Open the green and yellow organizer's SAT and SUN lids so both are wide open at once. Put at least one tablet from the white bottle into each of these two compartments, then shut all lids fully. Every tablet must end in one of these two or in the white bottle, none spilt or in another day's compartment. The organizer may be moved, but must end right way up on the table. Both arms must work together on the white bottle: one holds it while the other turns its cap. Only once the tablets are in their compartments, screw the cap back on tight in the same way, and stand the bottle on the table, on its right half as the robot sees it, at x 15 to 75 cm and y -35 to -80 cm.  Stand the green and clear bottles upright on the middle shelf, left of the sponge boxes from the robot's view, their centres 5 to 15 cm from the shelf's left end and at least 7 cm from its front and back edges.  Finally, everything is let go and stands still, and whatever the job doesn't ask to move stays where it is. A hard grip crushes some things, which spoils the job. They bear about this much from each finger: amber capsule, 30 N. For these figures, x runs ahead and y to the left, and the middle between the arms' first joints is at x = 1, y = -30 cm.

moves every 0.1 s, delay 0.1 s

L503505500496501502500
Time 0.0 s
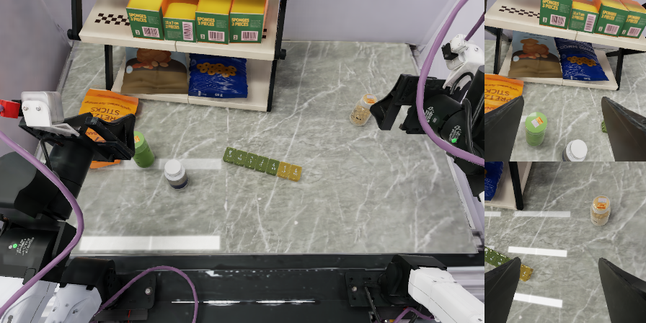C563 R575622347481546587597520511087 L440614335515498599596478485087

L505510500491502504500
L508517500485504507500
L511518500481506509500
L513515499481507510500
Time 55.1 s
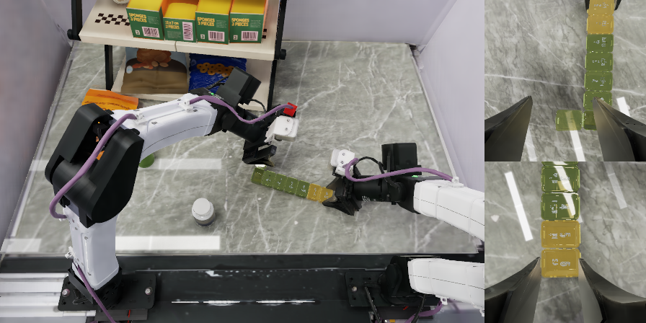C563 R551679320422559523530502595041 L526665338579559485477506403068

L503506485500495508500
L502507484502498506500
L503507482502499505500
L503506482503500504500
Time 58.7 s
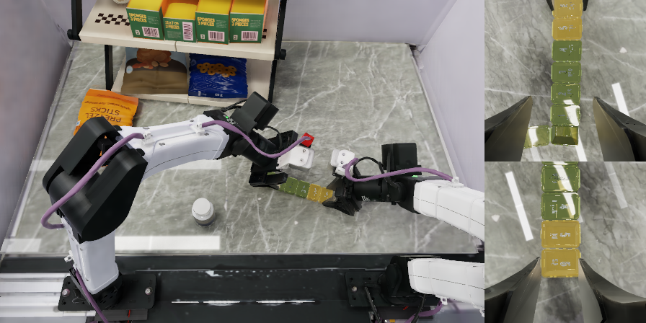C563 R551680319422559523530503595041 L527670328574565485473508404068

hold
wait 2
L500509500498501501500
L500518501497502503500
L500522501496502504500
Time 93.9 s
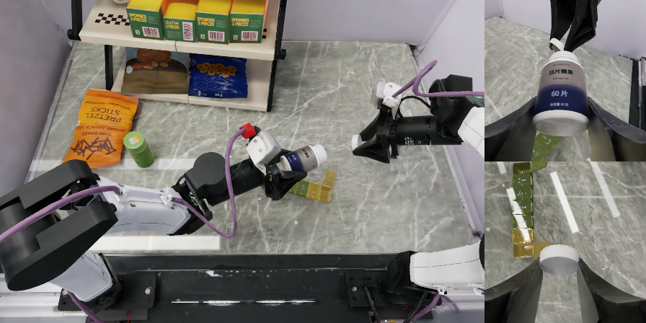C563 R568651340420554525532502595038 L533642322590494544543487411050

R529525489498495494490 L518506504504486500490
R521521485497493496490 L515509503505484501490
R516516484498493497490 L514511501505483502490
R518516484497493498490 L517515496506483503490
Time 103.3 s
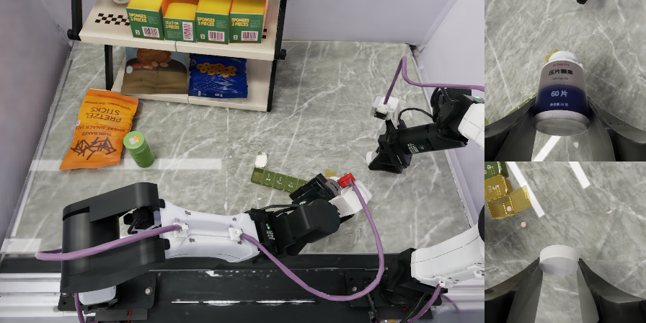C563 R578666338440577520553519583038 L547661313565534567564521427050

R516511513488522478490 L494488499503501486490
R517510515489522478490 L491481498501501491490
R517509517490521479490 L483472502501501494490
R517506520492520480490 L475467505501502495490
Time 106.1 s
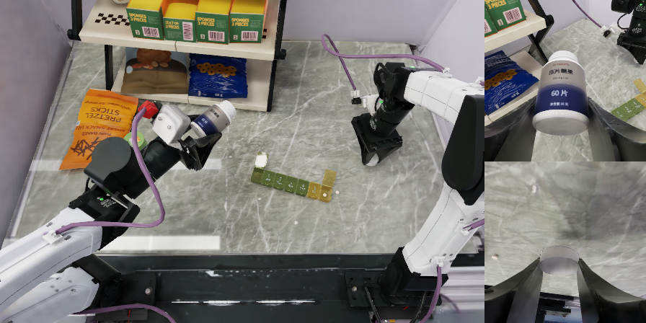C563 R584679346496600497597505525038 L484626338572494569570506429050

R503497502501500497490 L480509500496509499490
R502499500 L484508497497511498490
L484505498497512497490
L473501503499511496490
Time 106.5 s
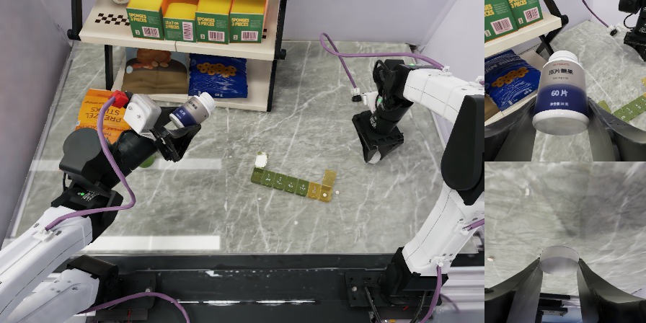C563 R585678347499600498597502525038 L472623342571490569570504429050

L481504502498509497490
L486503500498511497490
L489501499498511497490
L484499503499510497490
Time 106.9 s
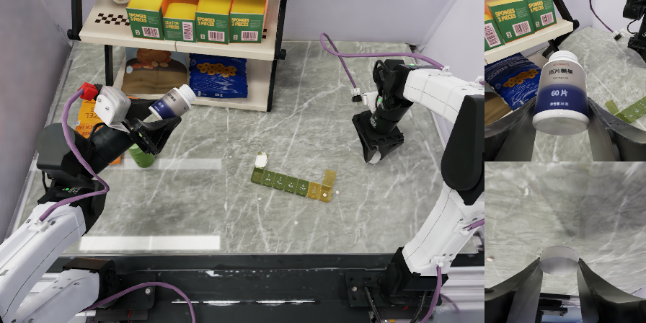C563 R585678347499600498597502525038 L463622344573487568568501427050

L483498505499508497490
L489496503499509498490
L496497500500508499490
L497499500499507499490
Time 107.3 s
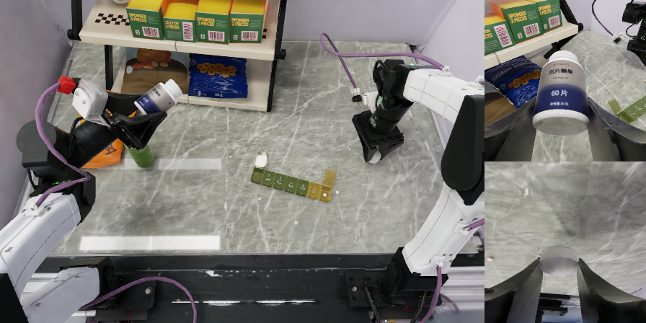C563 R585678347499600498597502525038 L458619346574484565566501425050

L497502501498506499490
L494504503497505499490
L494504504497505499490
L494504504497505499490
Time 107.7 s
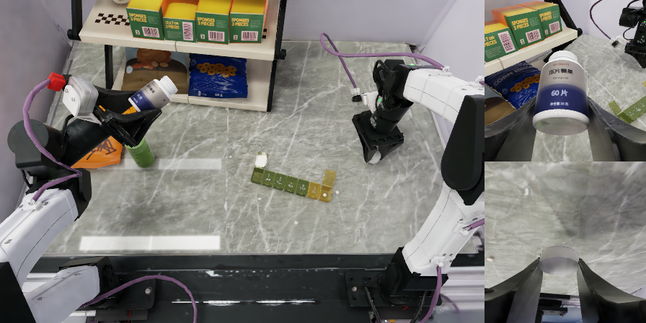C563 R585678347499600498597502525038 L456618346575483564565501424050

L494505504497505499490
L495505503497504499490
L498506502497504499490
L500507501497504500490
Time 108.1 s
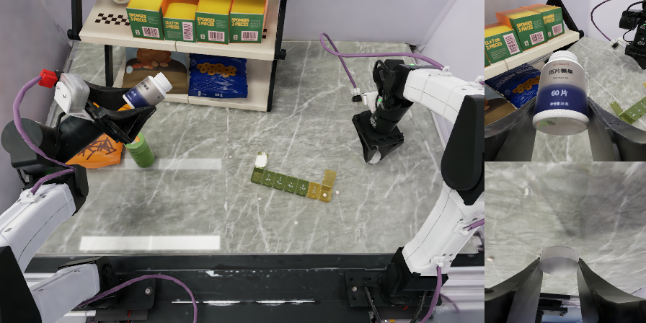C563 R585678347499600498597502525038 L455617347575481563564501424050

L501508502496503500490
L500509503496503500490
L500509503495503500490
L500509503496502500490
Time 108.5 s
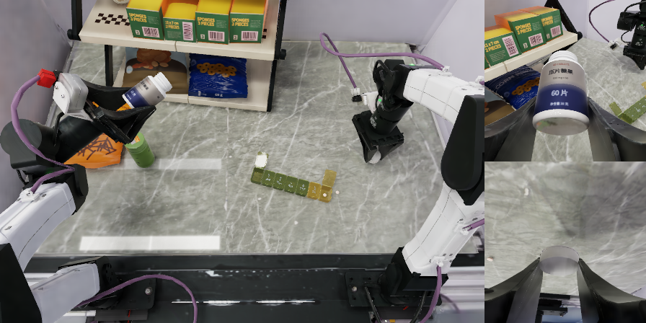C563 R585678347499600498597502525038 L455617347576482562563500423050

L500506501497501500490
L500504500
L500503500
L500503500
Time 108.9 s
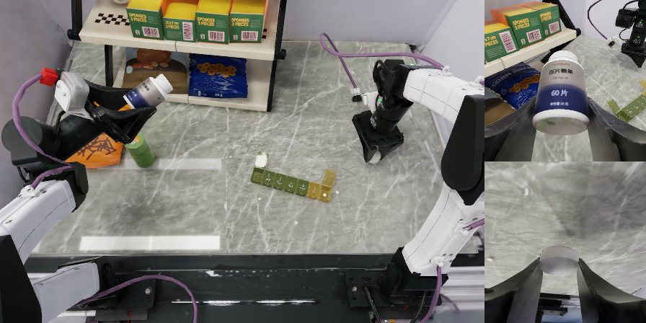C563 R585678347499600498597502525038 L455618347577483561562499422050

L500502500
hold
hold
hold
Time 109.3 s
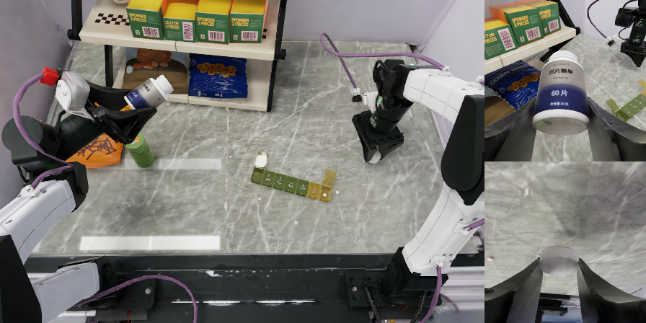C563 R585678347499600498597502525038 L455619347577484562562497422050

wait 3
R500505500
R500509500
R500512500
R500514500
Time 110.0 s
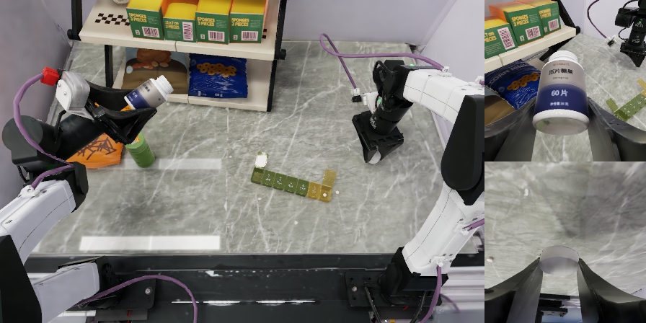C563 R585679347499600498597502525038 L455619347577483562562498422050

R500512501
R500513501
R500515501
R500517500
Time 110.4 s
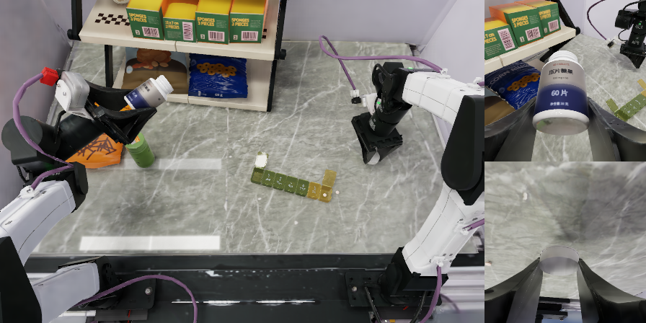C563 R585680347499600499597501525038 L455619347577483562562498422050

R500516499
R500514499
R500513498
R500512498
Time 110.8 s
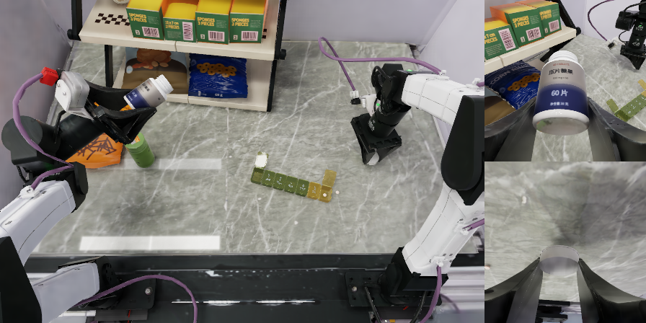C563 R585681347499600500597501525038 L455619347577483562563498422050

R500512498497500500490
R500512497497500500490
R500511497497500500490
R500507498
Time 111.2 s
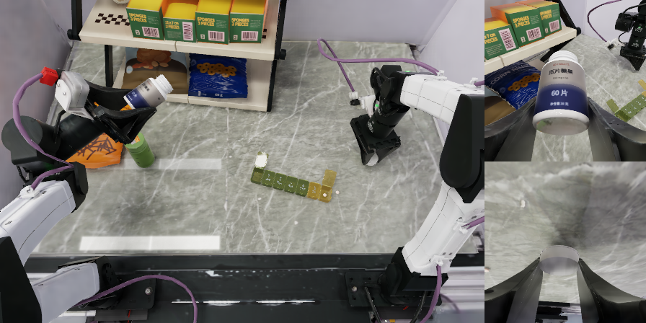C563 R585684347499600498597502525038 L455619347577483562563498422050

R500503500
hold
hold
hold
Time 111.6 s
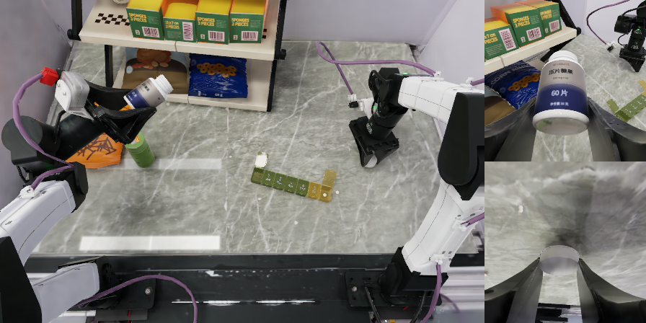C563 R585685347499600498597502525038 L455619347577483562563498422050

hold
R500500500
R500502500
R500503500
R500504500
R500505499
R500505499
R500505499
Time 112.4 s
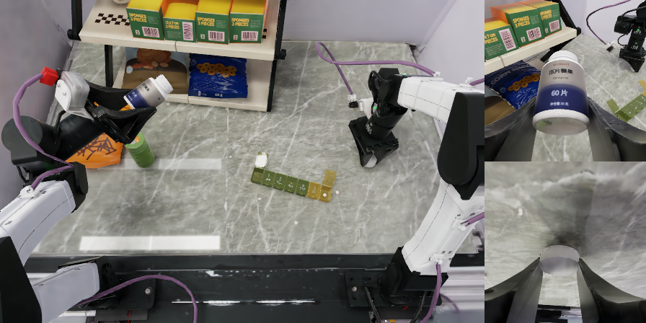C563 R585685347499600498597502525038 L455619347577483562563498422050

R500505499
R500506499
R500506499
R500506499
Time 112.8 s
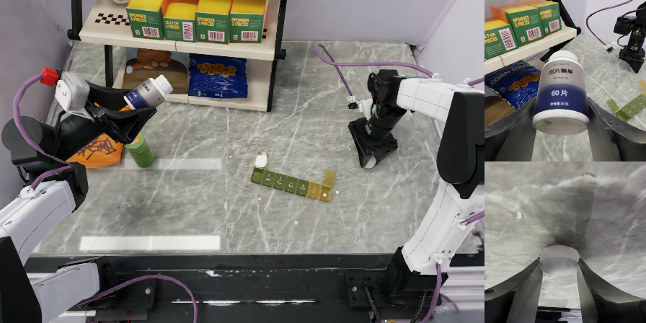C563 R585687347499600498597502525038 L455619347577483562563498422050

R500505499
R500505499
R500500500
hold
R500499500
hold
R500499501501500500517
R500499501501500500517
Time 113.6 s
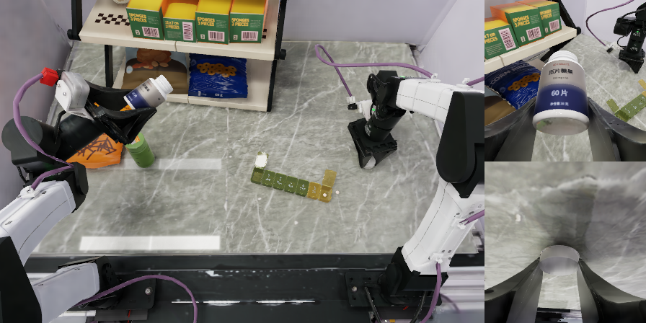C563 R586687347499600498597501525045 L455619347577483562563498422050

R500499501501500500517
hold
hold
hold
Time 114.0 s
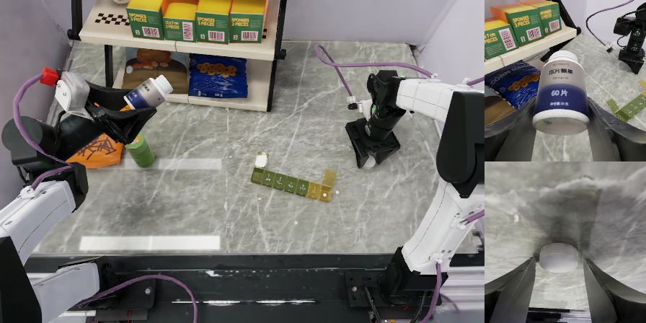C563 R586687347500600498597501525054 L455619347577483562563498422050

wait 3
R499488500
R499477500
R497467499500505501500
R496457498501509501500
R493459499502516501500
R491467495503522501500
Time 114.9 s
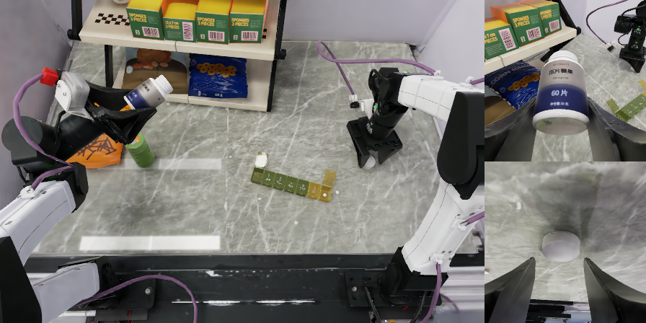C563 R585681346499600497598501519054 L455619347577483562563498422050

R490477492502526501500
R489485490501528502500
R488489488500529502466
R488491485499530502466
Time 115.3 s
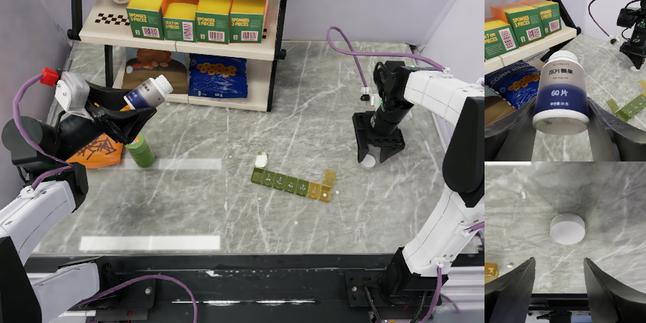C563 R583678345499600498600501492033 L455619347577483562563498422050

R488491486500530502475
R488491487501530502500
R488491488501530502500
R488491491502530502500
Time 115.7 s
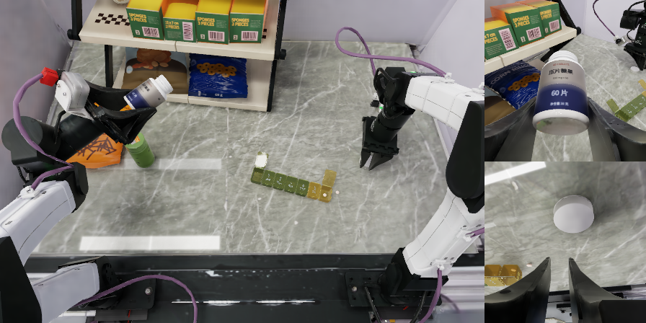C563 R580678340498600496594501465020 L455619347577483562563498422050

R488492493502530501500
R488492493503530501500
R488493494503530501500
R488493494503530501500
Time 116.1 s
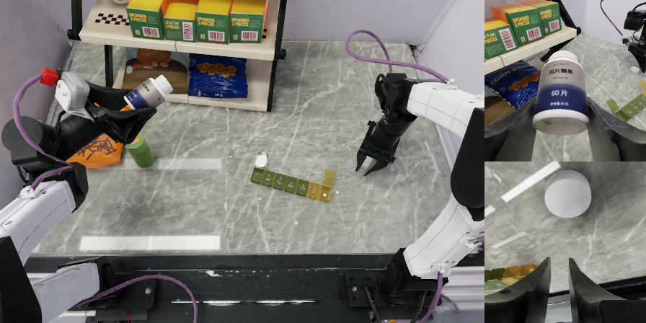C563 R578678337497600496581500441020 L455619347577483562563498422050

R488493495503530501500
R488494495503530501500
R488494494503530501500
R488494494503530501500
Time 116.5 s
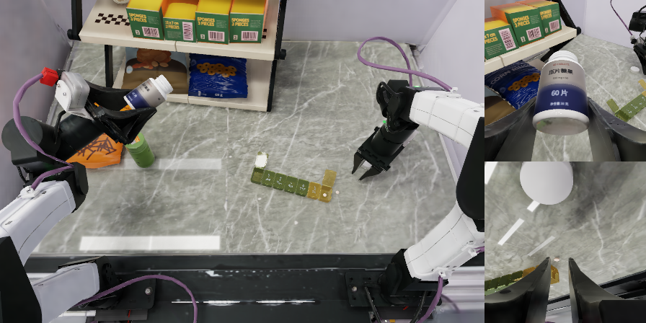C563 R576679334496600497561500421020 L455619347577483562563498422050

R487494495503530501500
R487494495503529501500
R486494495503529502500
R487495494502529502500
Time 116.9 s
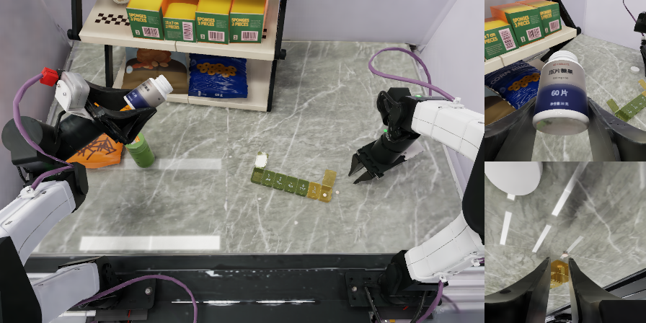C563 R574679331496600499540501408020 L455619347577483562563498422050

R487495494502529502500
R487495494502529501500
R487496494502529501500
R488495494502528501500
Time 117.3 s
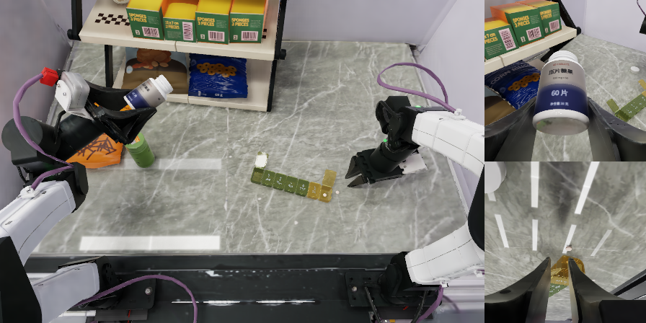C563 R571679328496600501511501401020 L455619347577483562563498422050

R491495497502522501500
R491496497501521501500
R491497496501520501500
R491497494501518501500
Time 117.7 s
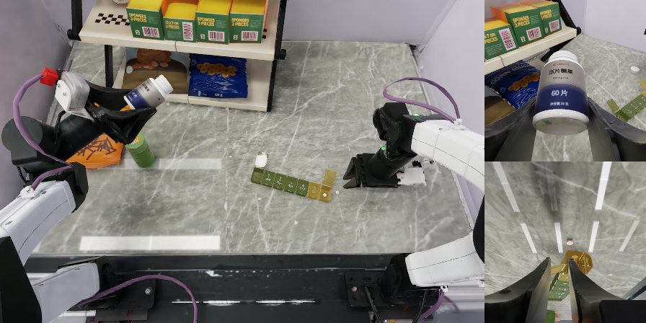C563 R570679327496600502492501400020 L455619347577483562563498422050

R492496494501517501500
R493496497502515501500
R495496498501511501500
R496497498501507501500
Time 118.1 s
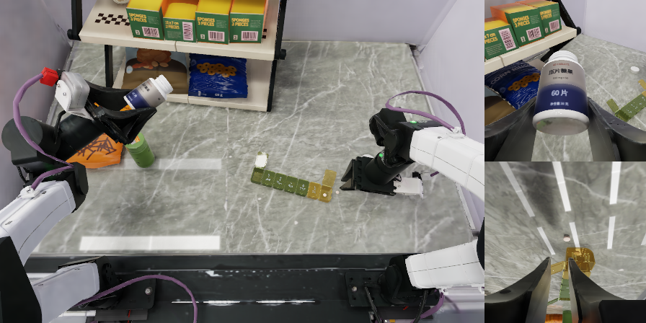C563 R568679325496600503478502403020 L455619347577483562563498422050

R497497499501503501500
R497497498
R497497498
R497496498
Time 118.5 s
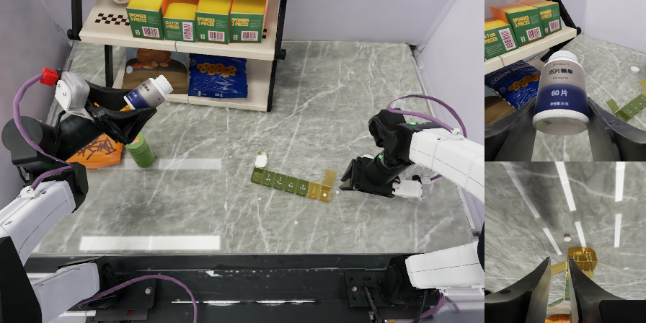C563 R568679325496600503475502403020 L455619347577483562563498422050

R497497498
R498498498
R499500498
hold
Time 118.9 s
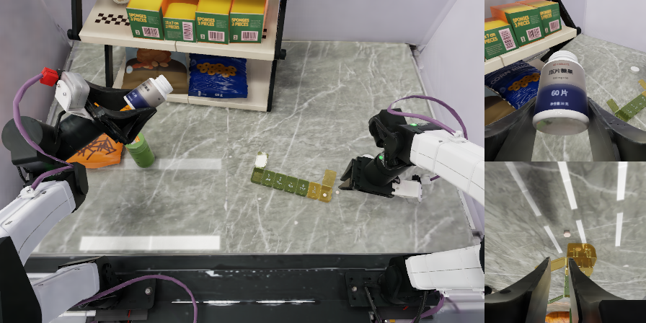C563 R567678325495600504475503403020 L455619347577483562563498422050

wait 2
R499506496
R498511495498500500500
R497513494
R497512498
R498512501
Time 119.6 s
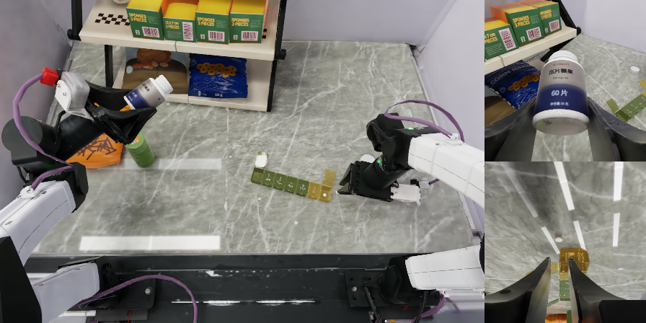C563 R567680323495600503475501403020 L455619347577483562563498422050

R498513502
R498513503
R498513504
R498511504
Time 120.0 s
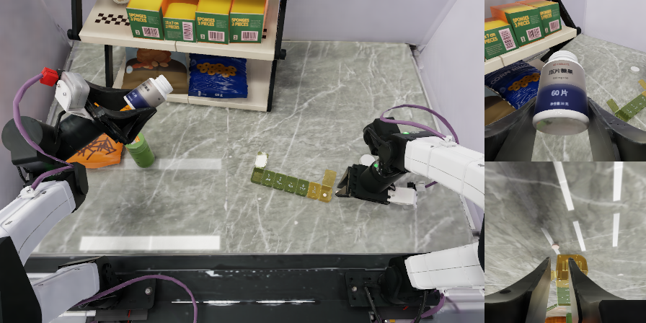C563 R566683322495600502475501403020 L455619347577483562563498422050

R499508504
R499506503
R500504503
R500504502
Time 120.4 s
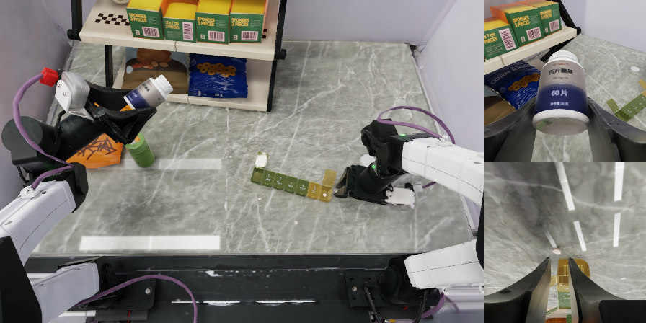C563 R566684323495600503475502403020 L455619347577483562563498422050

R500504502
R500504501
R500503501
hold
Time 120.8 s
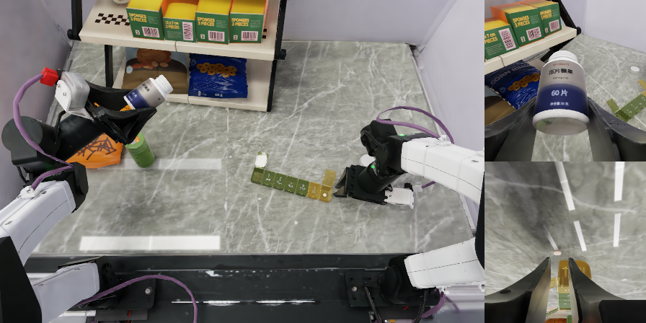C563 R566685323495600503475501403020 L455619347577483562563498422050

hold
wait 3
R500501500
R500502500
R500503500
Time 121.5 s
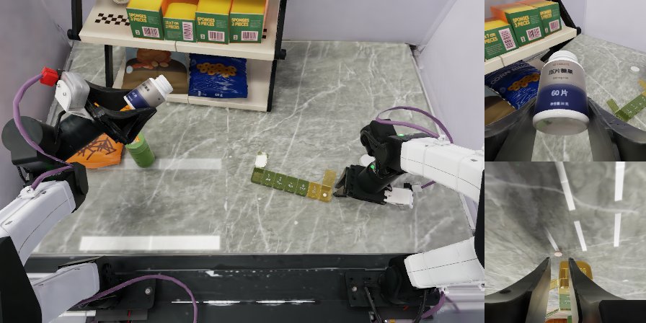C563 R566685323495600503475502403020 L455619347577483562563498422050

R500504500
R500504500
R500504500
R500504500
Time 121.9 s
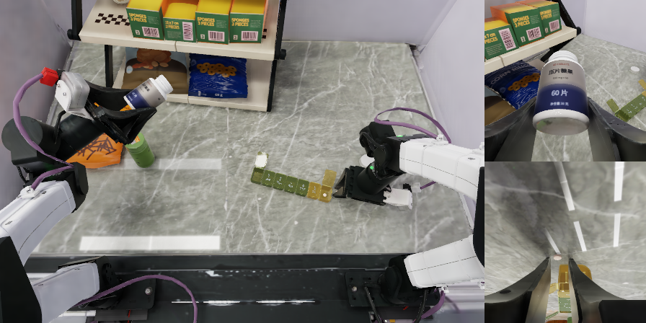C563 R566687323495600502475501403020 L455619347577483562563498422050

R500503501
R500503501
R500500500
hold
R500499500
R501498500
R501497500
R501496499
R501495499
R501495499
R501496499
R501496499
R501496499
R501496499
R501496499
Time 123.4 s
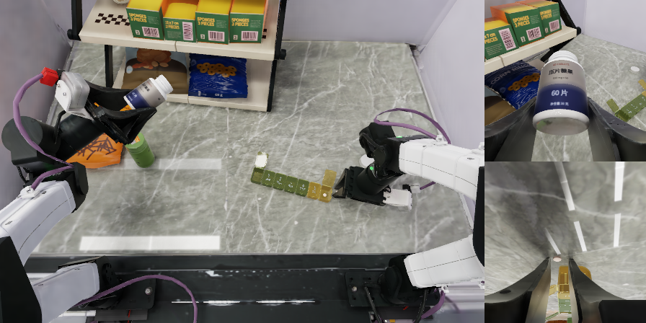C563 R566686323495600503475502403020 L455619347577483562563498422050

R501503499
R501506499
R501508500499500500480
R501509500499500500480
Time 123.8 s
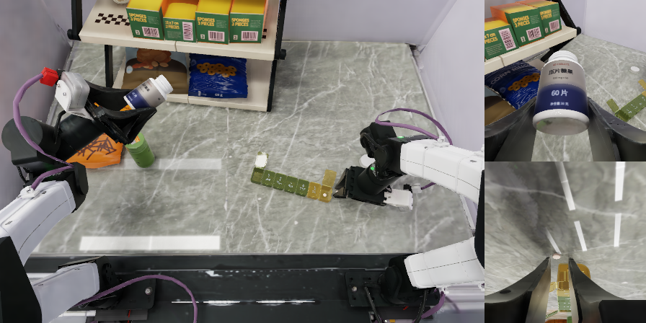C563 R566686323495600503475502403012 L455619347577483562563498422050

R500508501500500500488
R501509501
R501508501
R501508501
R501509501
R501509501
R501508500
R501507500
R501506499
R501505499
R501505500
R501504501
R501504501
R501503501
R500500500
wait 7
R500498500
R500495500
R500495500
R500495500
R500496500500500500518
R500496500500500500518
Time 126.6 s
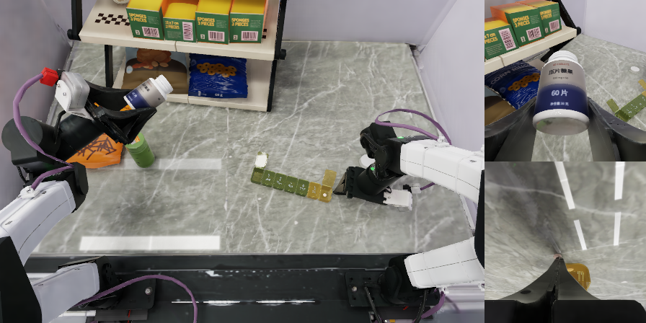C563 R566686323494600503475501403001 L455619347577483562563498422050

R500496501500500500517
R500496504
R500496505
R500497506
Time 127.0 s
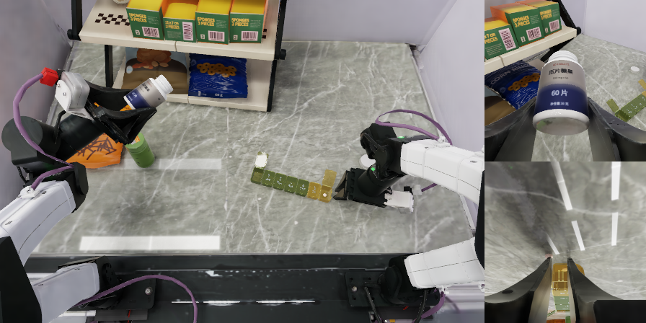C563 R566686321494600501475499403018 L455619347577483562563498422050

R500498505
R500499504
R500500503
R500500502
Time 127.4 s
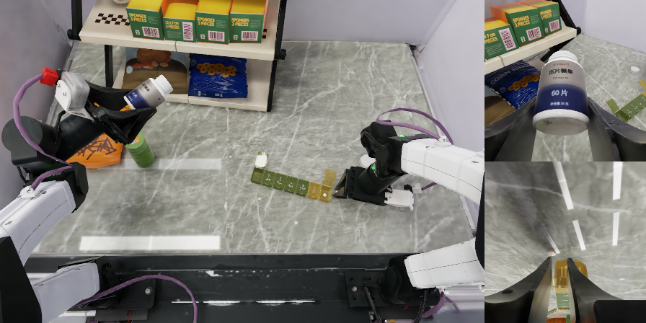C563 R566685322494600502475501403018 L455619347577483562563498422050

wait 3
R500500504501500500507
R501501506502500500507
R501501508502500499505
R502501509
R501501507
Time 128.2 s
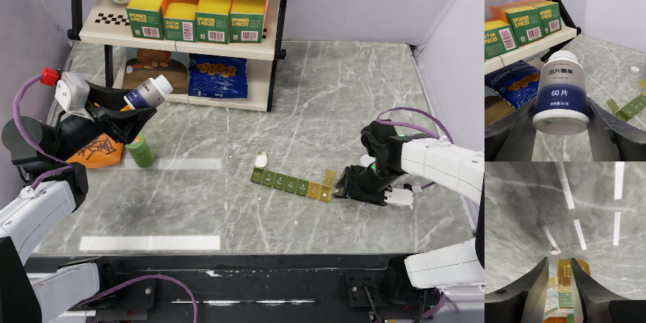C563 R566684324494600504475503403025 L455619347577483562563498422050

R502503505
R502506502
R502508501
R501509500
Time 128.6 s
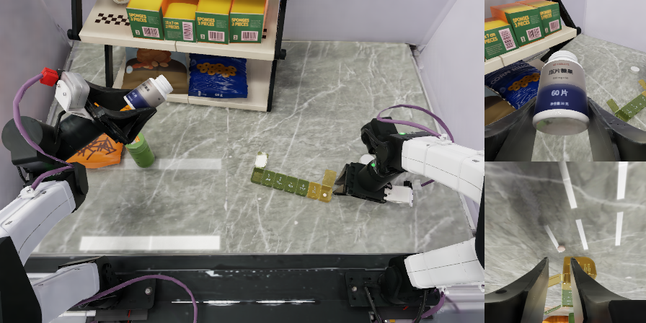C563 R566684325494600505475503403025 L455619347577483562563498422050

R501510500
R502510499
R502511498
R502510497
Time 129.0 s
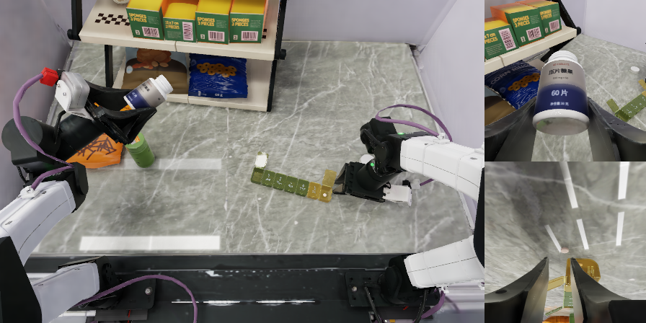C563 R565685326494600506475504403025 L455619347577483562563498422050

R502510496
R503509495
R503509494
R503509494
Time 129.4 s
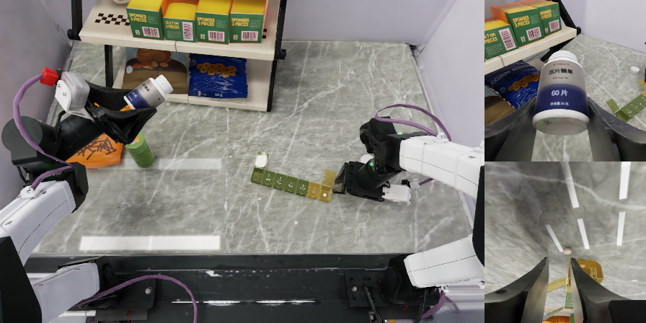C563 R565685327494600506475505403025 L455619347577483562563498422050

R502509494
R502508493
R502506493
R501504495
